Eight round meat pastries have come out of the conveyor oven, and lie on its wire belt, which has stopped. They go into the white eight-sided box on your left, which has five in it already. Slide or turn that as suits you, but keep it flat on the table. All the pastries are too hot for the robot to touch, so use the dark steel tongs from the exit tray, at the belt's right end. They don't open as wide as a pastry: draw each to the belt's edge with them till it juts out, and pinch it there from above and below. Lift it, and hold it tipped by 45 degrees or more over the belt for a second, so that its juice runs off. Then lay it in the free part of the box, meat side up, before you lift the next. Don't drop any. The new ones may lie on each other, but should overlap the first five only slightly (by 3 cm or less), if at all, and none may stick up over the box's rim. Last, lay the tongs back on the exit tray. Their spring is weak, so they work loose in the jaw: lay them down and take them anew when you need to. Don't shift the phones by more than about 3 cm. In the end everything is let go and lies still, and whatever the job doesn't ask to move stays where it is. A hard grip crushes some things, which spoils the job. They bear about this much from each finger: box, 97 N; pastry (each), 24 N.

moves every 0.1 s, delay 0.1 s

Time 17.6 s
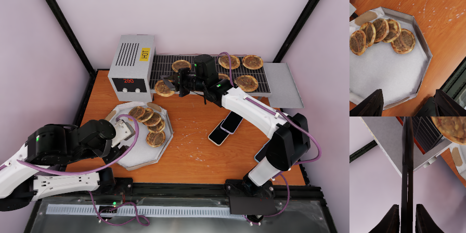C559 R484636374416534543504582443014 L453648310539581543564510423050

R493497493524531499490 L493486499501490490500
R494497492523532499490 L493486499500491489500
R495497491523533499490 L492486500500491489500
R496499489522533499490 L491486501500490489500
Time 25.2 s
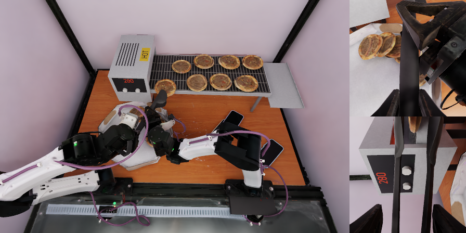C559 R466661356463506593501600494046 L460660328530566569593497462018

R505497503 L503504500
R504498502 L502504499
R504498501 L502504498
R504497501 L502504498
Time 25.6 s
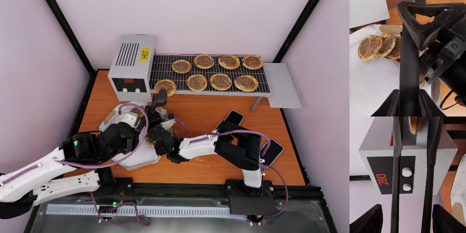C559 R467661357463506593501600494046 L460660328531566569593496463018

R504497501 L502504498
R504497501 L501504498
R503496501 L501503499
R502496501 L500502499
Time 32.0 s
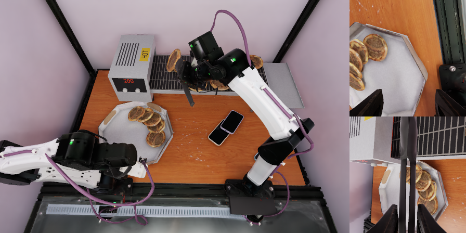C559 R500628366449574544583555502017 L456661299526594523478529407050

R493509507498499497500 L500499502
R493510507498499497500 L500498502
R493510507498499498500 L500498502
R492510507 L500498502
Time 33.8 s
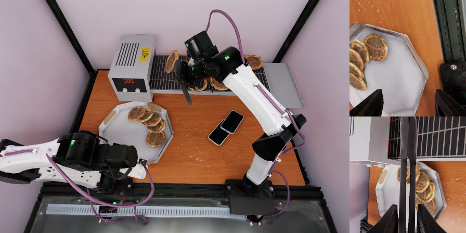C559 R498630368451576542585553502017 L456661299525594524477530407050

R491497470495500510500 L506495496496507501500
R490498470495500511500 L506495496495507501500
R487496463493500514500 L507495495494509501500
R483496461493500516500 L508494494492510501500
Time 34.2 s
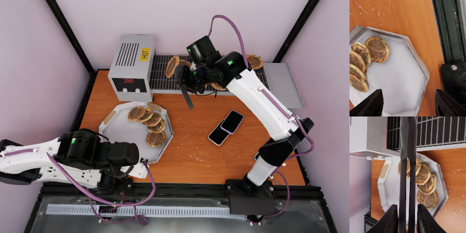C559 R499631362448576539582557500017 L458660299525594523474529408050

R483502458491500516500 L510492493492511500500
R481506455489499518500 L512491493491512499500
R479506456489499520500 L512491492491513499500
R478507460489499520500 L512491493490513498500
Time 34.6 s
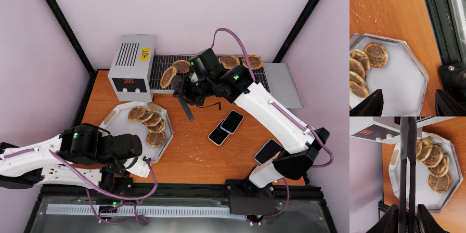C559 R496632348438572532575566496017 L460657299525595516468524408050

R474510463488499520500 L514489493490514497500
R470512467488498521500 L514489494490515496500
R465519474487498521500 L516487495491516494500
R461524478487497521500 L516487496491516493500
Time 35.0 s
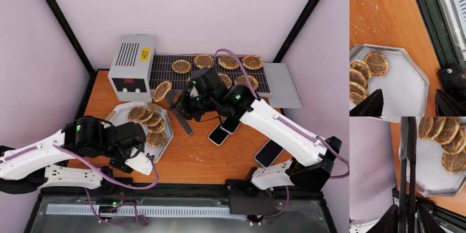C559 R491637336428565523564576489017 L464654300527596508461519410050

R461522483488497520500 L516487496491515493500
R460523487489497520500 L516486497492515492500
R459521489490497520500 L517485497493515491500
R459522492490497520500 L516486498493515491500
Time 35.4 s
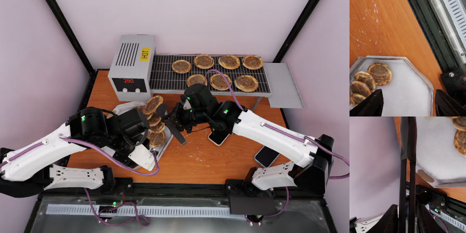C559 R483647331419557514554582481017 L469651301531595500454515413050

R458528491489496519500 L516485499493515490500
R459532491489496518500 L517484501494515489500
R462531489489495517500 L516483500494515488500
R467531488490495516500 L516488501494515489500
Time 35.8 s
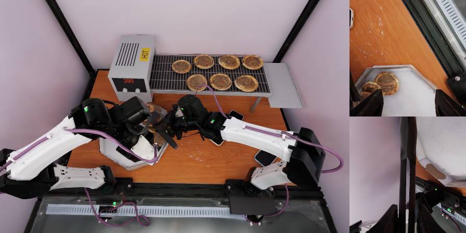C559 R474657329412547508544586473017 L473648304536593494447515417050

R471531486491495515500 L516492503493516490500
R475532486492496514500 L516496505493516491500
R480531489495496511500 L517509506490517496500
R485528493497497508500 L516520505487517500500
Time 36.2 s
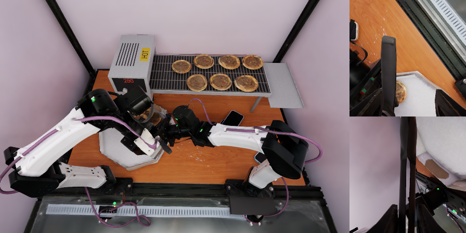C559 R467669327408540502537586466017 L477647308539591486440514421050

R489523496499498506500 L516530503487515502495
R492519497499498505500 L515531502487512502495
R494519496499498504500 L513528499489510500500
R496519495498498502500 L511523499491507499500
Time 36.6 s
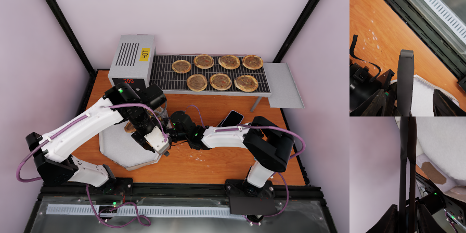C559 R463676328407537501534587465017 L481656311530592474431502428046

R498516494498498502500 L510521496493505497500
R500513494 L508518493494503496500
R500510493 L506516491494502495500
R500510493 L507512490495502495500
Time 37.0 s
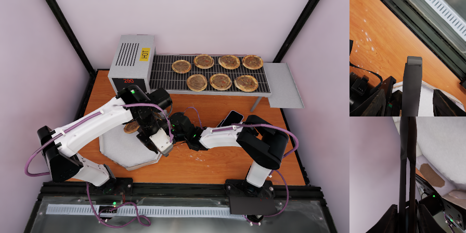C559 R463678328407536501534588465017 L483662312527592470429498430046

R501511493 L506509490495502495500
R501513493 L505507489495502495495
R502513493 L503507487494502496495
R501514493497499500500 L502508486494502497500
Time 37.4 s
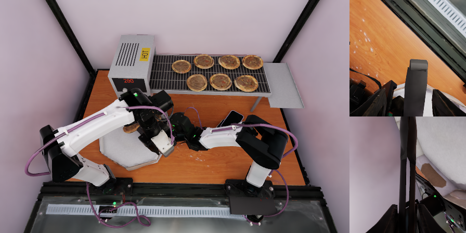C559 R462678328406535501533588466017 L484666312527591470428498430042

R502513493497499499500 L502505486494502496500
R502512493 L502503487494502496500
R502512493 L501500488495501496500
R502512493 L501499489495501496500
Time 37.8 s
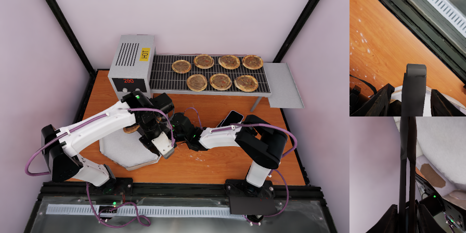C559 R462678328406535501533588466017 L484668311526591469428497431041

R501511494 L501499488495501496500
R500507495 L501499489494501496500
R499501496 L501498490495501496500
R498497497 L502498493496500497500
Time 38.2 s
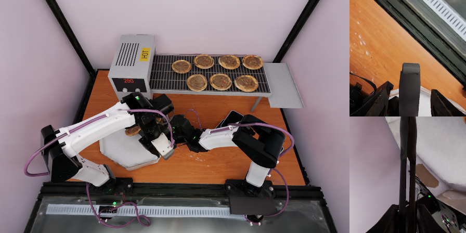C559 R463682327407537500534586463017 L484668310527590467427497431041

R499497499 L501498496
hold
hold
hold
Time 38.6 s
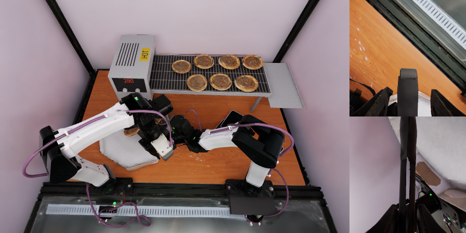C559 R463681326406535499533587464017 L485668308529589464427496432041

hold
hold
L499501501501500500495
L499501501501500500495
L499501501501500500490
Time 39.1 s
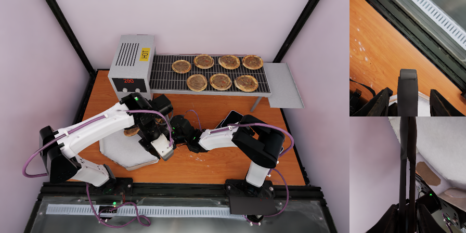C559 R463681326406535499533587464017 L485668308529589464427496432038

L500500501501500500490
L500500501501500500490
L500500501501500501490
L499500501501500501490
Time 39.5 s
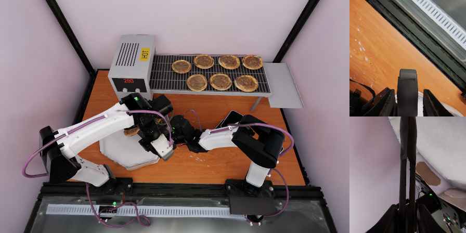C559 R463681326406535499533587464017 L485668308530589464427497432024

L499500501501500501490
L499500501500500501491
L499501500500500501492
L498501500500500501495
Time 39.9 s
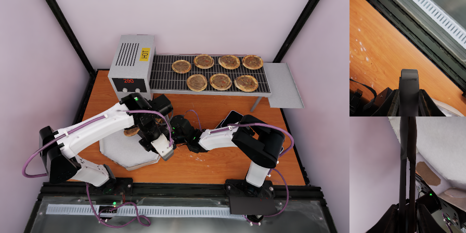C559 R463681326406535499533587464017 L485668308530589464427497432017

L499500500500500501495
R499502500501500501500 L500504501501500500505
R499504500 L501507502
R500510500501500501508 L501511501
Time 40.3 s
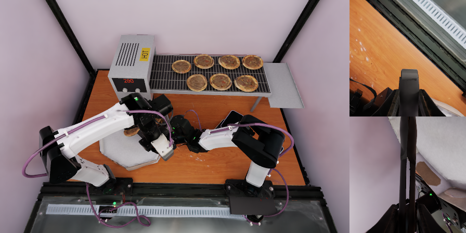C559 R463681326406535499533587464017 L485668308530589464427497432017

R500514500 L499515500500500501500
R501512499501500501514 L500512499
R501508498501500501511 L501506498
R503503497501500501520 L503502497
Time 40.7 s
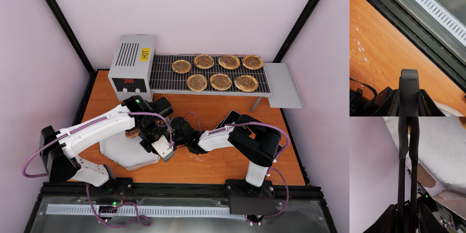C559 R463685326407536499534587464024 L485671308530589464427497432017

R502499497501500501511 L504500494500499501500
R506497492501500501508 L508498489
R508493489 L512495485
R513491484 L516492481
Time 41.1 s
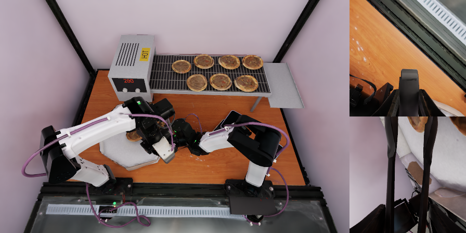C559 R465686324407536497534587464039 L486671307528590466426497432017

R514489484 L517489481
R510489490 L514489487499498498500
R509485491500502500495 L513485489499497499500
R509484493499502499495 L512483488499497500500
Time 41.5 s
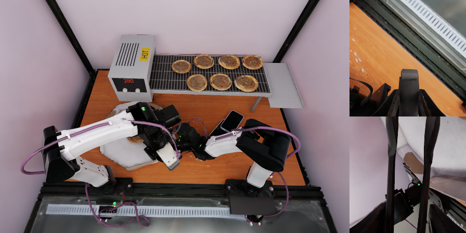C559 R469685318407536496535587465039 L489670301527589465426496433017

R508481494500502500490 L512482489
R506481496500502501490 L511484491499498499500
R503489500500503500493 L508490496
R502495501499503500500 L505495498
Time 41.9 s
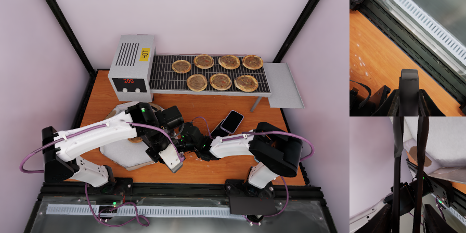C559 R471680316406535496534588466029 L492666298528590466426498433017

R501497501499503499500 L504497498
R501497501 L504497498
R501497501 L504497498
R501497502 L504497498
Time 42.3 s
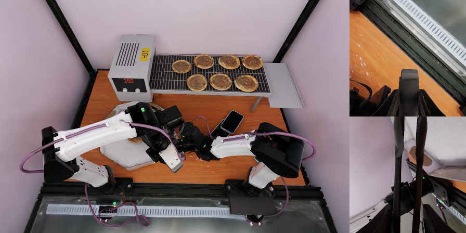C559 R471679316406535496534588466027 L492665298529589466427498432017

R501498502 L504498498
R500499502 L503499498
R500500502 L502500498
R500500503 L501499499
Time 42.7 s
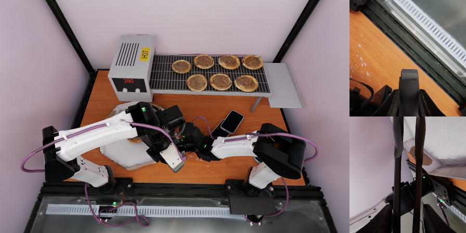C559 R471678316407536497534587464027 L493665298529589466427497431017

R500499503 L501499499
R500499503 L501499499
R500499503
R499499502
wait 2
R499499502
hold
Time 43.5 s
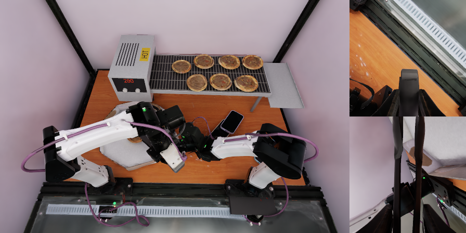C559 R471678316407536497534587464027 L493665298529589466427497431017

R499499501501500501481 L501499499499500499490
R499499500501500501481
R500501500500500500487
R501504499499499499494
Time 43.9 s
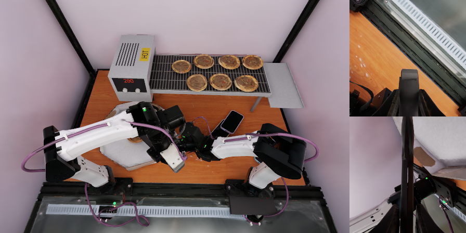C559 R471677317406534498533588465014 L493665298529589465427496431017

R501504500499500499494
R501504499499499499494
R500504498 L497495501500501500514
R500504498 L494491501499501501507
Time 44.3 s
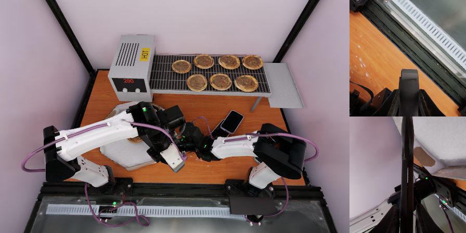C559 R471677317406534498533588465014 L493665298529589465427496431017

R500502498 L488477501501498500526
R501501497 L483468502504495500517
R501500496 L482472504505494500513
R502496498498498498490 L477467502507491500507
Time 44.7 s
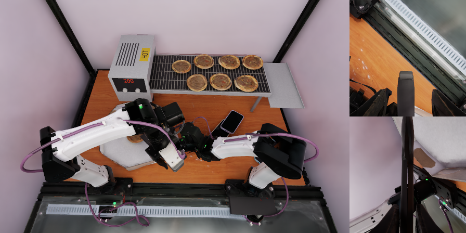C559 R471677317406534499532588465014 L492658297531588464427497431043

R503492499 L473466500509489500507
R503489500 L475471501509489501500
R505475512500500502490 L473483503511488504500
R507464523500501504490 L473497503511487507500
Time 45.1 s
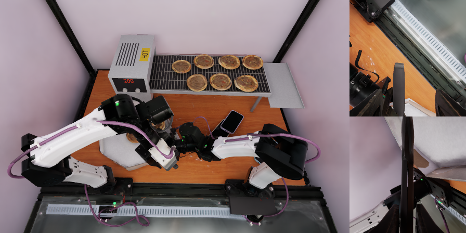C559 R472679317408538499536585463014 L488647295539587469433504426050

R507462525500501505490 L476506506510488509500
R508459525501500505490 L476512508511488510500
R510461521501499504490 L475517509510487511500
R512461522500499504490 L475522509511487512500
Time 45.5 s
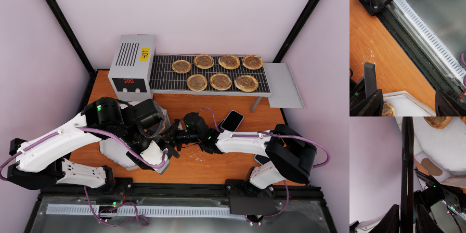C559 R475671327407535505531587461014 L483645293539589476438506422050

R514458524501500504490 L475521510511487512500
R515457524501500504490 L475520512512487511500
R515458523501499504490 L475520513512486510500
R517459522501499504490 L475520514513486509500
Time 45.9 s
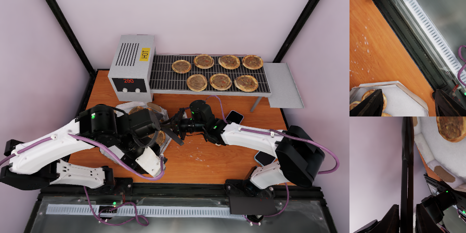C559 R480661337406533511526587459014 L477648291534592483444506417050

R518460522501499503490 L475519515513486509500
R518461521501499503490 L477518516513486508500
R519460521501500503490 L477518518514486508500
R521461522500500503490 L477519519514486507500
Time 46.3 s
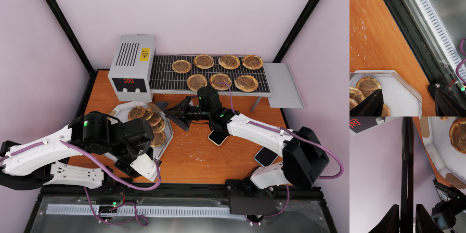C559 R485652347406531517522588458014 L471651291532594491451508413050

R522463521499501502490 L477518519515486506500
R523465522498501502490 L477517520515485506500
R523469523497502502490 L478517521516485505500
R523473522495501501490 L479516522516484505500
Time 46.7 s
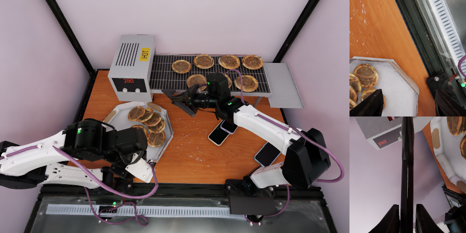C559 R493643357407530524517588456014 L466655292529596500459512410050

R524479525492502500490 L480516523516485504500
R524485527490502500490 L481515523516486503500
R524491527488503500490 L482514523516486503500
R525496527486503500490 L485512522515488502500
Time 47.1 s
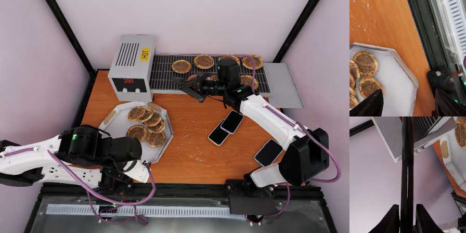C559 R501635368409530530512587452014 L461658293528596509467518407050

R525496527484504501490 L488510521514490502500
R524495527484504502490 L490509520513491502500
R525496527483504502490 L492507518511493503500
R524497525483504503490 L494505517510495503500
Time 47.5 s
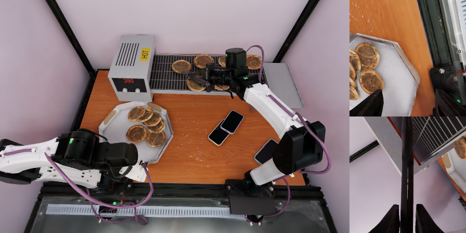C559 R510635380413534536508581442014 L458660295528595515473522406050

R521498522484503503490 L495504516510496503500
R516499514486501504490 L495504516510496503500
R512499510488500504490 L495505516510496503500
R509498506490499504490 L495505516510496503500
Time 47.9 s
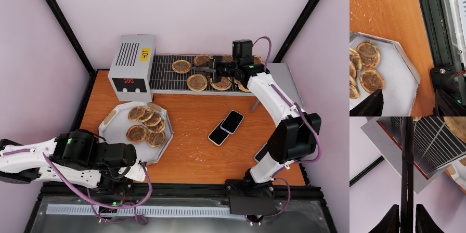C559 R517635389416537539503575434014 L457660295528595515474523406050

R508496506492499504490 L496504514509497502500
R506495505493498504490 L498501512507498501500
R505495503494498504490 L499499509505499500500
R504495502494498504490 L500499506503499500500
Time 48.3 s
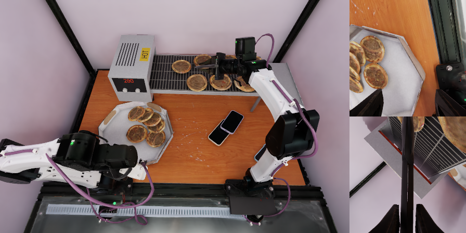C559 R521635393417539540500571430014 L456661298525594522476528407050

R504496501494498504490 L500499503
R504495502495498504490
R503495502495497504490
R501495499496497504490
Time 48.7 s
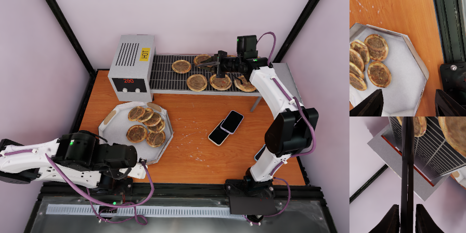C559 R523635396418540541498570429014 L456661299526594524477530408050

R499495497496496504490
R498495495496496504490
R498495495496496504490
R498495495497496504490
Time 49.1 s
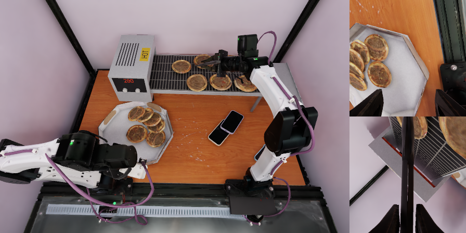C559 R524635396418540541498569428014 L456661299526594524476530408050

R498495495497496504490
R498496496497497503490
R498497497498497502490
R499499497
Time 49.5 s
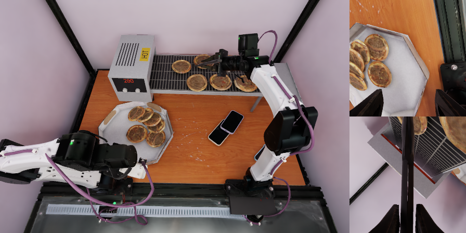C559 R523634396416538538497568427014 L456661299525594524476530408050

R500500498
hold
hold
hold
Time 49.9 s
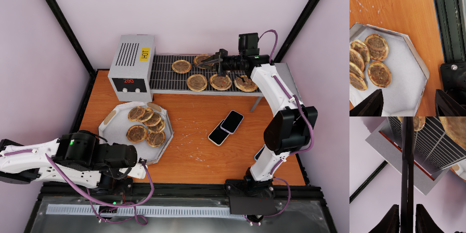C559 R523633395415538536498567426014 L456661299525594524476530408050

hold
R500506502499501500490 L503498502501496498500
R501512503497500500490 L506495503501492497500
R502522506494500500490 L509492505501488495500
R503531508491500500490 L513489506502485493500
R503533504492501500490 L516484509503484490500
